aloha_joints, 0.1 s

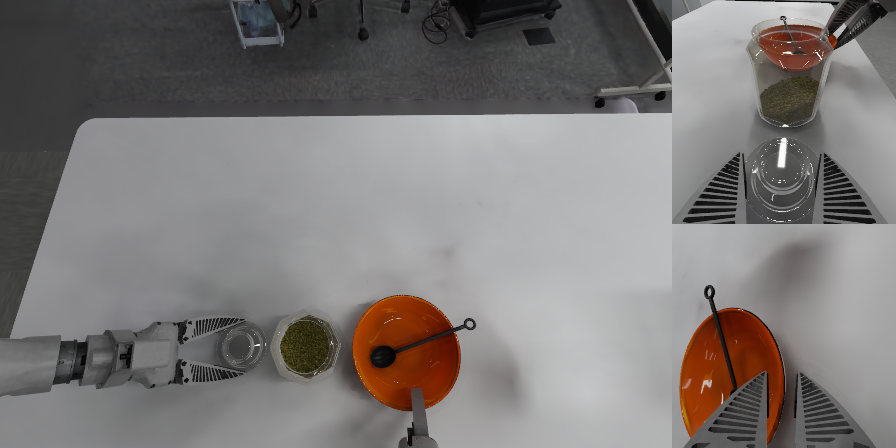R joints -56 -48 -28 -98 107 -21 -32, 443 -194 55, 45 30 -84, -42 -76 -49, 32. L joints 101 19 11 -107 6 5 -12, 240 92 44, 62 -42 -67, -56 -83 0, 85. Camera 396 -17 705, 21 27 -94, 78 -63 0
[1.760, 0.327, 0.186, -1.869, 0.102, 0.079, -0.202, 0.71, -0.979, -0.834, -0.493, -1.706, 1.864, -0.362, -0.555, 0.26]

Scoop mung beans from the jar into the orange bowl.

[1.760, 0.328, 0.186, -1.868, 0.101, 0.079, -0.202, 0.75, -0.979, -0.834, -0.495, -1.707, 1.860, -0.358, -0.555, 0.29]
